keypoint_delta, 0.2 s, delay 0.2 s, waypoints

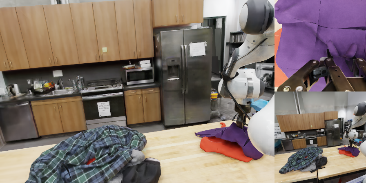R 526 500 828, 0 100 -1, -66 0 -75, 30. Camera 594, -2 26 97, 100 9 0

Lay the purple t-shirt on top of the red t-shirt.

R502526505479500479519500524
